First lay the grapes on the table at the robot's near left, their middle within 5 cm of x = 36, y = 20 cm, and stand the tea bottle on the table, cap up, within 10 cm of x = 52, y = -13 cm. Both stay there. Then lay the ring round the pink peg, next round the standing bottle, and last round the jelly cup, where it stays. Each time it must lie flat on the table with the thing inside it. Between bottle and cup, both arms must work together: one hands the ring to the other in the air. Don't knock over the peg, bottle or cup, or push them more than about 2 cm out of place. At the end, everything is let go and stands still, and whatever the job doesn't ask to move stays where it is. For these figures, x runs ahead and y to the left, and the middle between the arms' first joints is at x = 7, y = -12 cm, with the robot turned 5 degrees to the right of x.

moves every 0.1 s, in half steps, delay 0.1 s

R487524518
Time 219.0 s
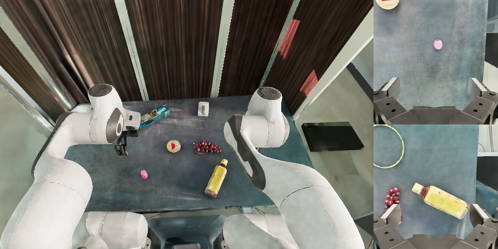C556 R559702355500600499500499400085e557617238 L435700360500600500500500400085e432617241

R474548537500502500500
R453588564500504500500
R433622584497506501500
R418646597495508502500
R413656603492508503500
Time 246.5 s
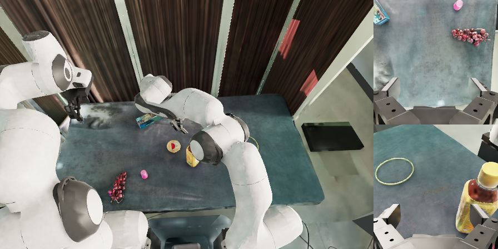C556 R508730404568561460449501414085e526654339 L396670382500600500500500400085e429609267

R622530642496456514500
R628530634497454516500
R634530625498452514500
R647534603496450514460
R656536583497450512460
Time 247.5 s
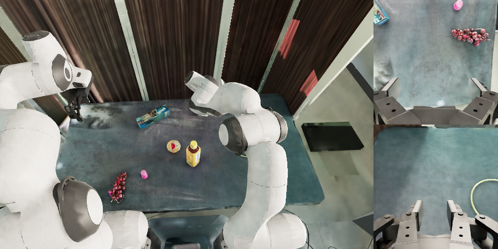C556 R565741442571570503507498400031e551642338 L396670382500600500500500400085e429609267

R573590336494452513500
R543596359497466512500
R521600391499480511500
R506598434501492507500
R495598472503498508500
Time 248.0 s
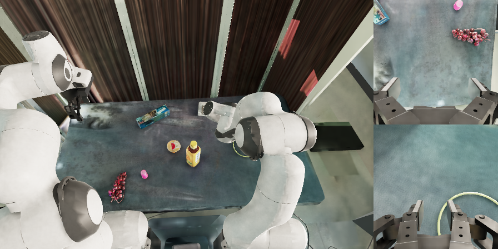C556 R579757419567572518531495405030e559629327 L396670382500600500500500400085e429609267

R492574494503500508500
R490556507501500507500
R491538509502500505500
R492528514504500506500
R491524516505502504500
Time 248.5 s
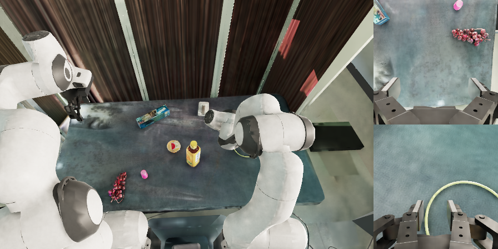C556 R580765415566573518532495406030e560631329 L396670382500600500500500400085e429609267

R492524514504502506500
R492524512
R496520509
R497514505
R498506504
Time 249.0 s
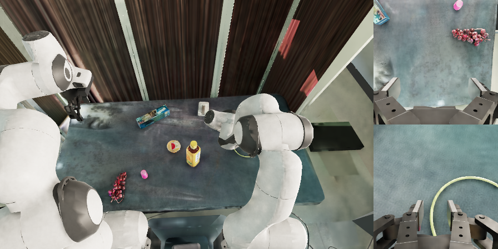C556 R579768416564574519532497405030e560632331 L396670382500600500500500400085e429609267

hold
R500494500
R501494498
R502494496
R502494496
R502494496
R500494496
R500494496
R500494496
R500494496
R500494496
R500494496
R500496496
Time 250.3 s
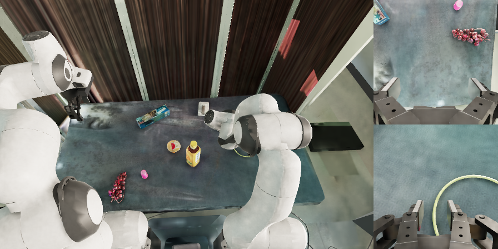C556 R578769417564575519532497405030e560633331 L396670382500600500500500400085e429609267

R501498494
R501500494
R500500496
hold
hold
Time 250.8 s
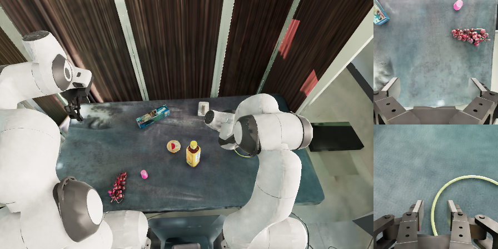C556 R578768417564575519532497405030e560632331 L396670382500600500500500400085e429609267

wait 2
R500506504
R501510507
R500514509
R501518512
R501524516
R501526516
R501532518
R500538520
R500538520
R501540522
R501542522
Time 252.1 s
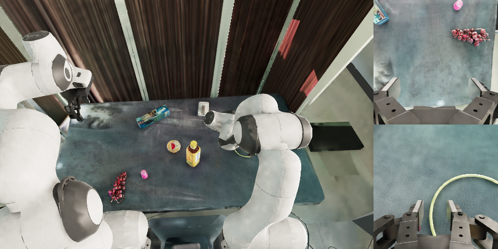C556 R579770416564575519532496405030e560633332 L396670382500600500500500400085e429609267

R499538522
R499540522
R499540522
R499538522
R499540522
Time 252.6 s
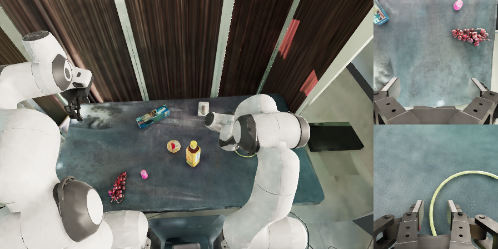C556 R579773416564575519532496405030e560635333 L396670382500600500500500400085e429609267

R499540522
R499538522
R498540519
R498546519
R498548519
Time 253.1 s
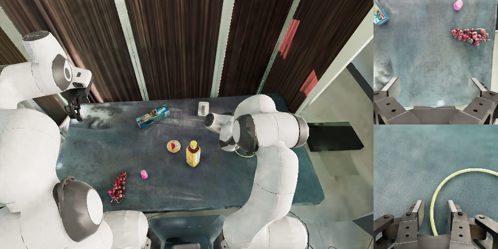C556 R579774417564574519532496405030e560636334 L396670382500600500500500400085e429609267

R500500500
R500500500500500500500
hold
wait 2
R498502499500500500470
R498500499500500500470
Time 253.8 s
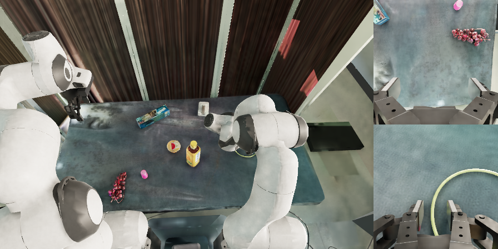C556 R579774417564574519532497405030e560636334 L396670382500600500500500400085e429609267

R498500499500500500470
R501500498500500500485
R501500498
R501500498500500500495
R500472500500500500495
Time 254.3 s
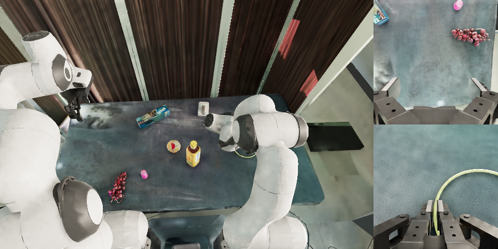C556 R579774417564574520532497405005e560635333 L396670382500600500500500400085e429609267

R500446500
R500404500
R502370496
R502370492
R501382487496504500495
R499426482496504500495
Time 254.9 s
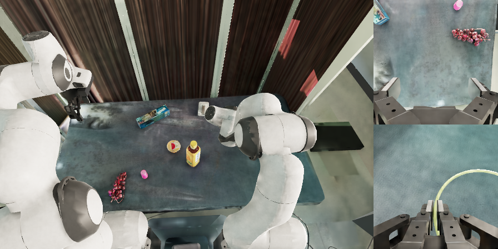C556 R579757419564574522534499406005e559628326 L396670382500600500500500400085e429609267

R500468480493504501495
R499496482493504501495
R500510485491504500495
R501508489493504501495
R501506494493504501495
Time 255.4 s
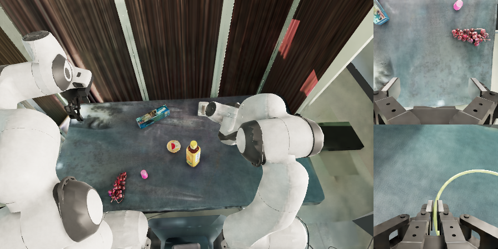C556 R579750417564573522534499406005e559623320 L396670382500600500500500400085e429609267

R501504498495504502495
hold
R502502505
R501500507
R500500509
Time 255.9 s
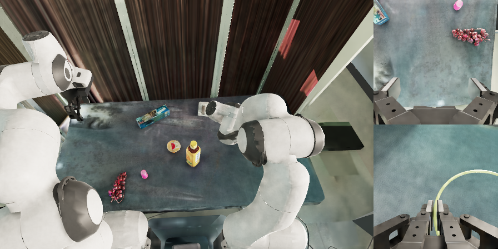C556 R579750416564575519532497405005e559623320 L396670382500600500500500400085e429609267

R498502508
R497504505
R498506504
R499506502
R500504500
